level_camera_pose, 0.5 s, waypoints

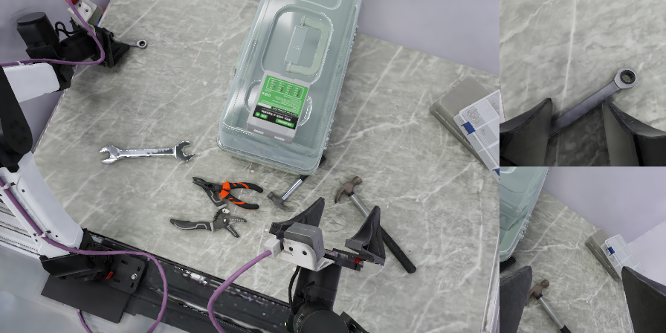R 158 517 44, 27 1 96, 74 -64 -21, 89. L -334 744 493, 55 38 74, 80 0 -60, 51. Camera 763, 1 98 21, 100 -1 0
R539629261527501596574436479089 L417686373555538574580500440051

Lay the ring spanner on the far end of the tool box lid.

R540629261528501596574436479089 L417690371555542573581496441000
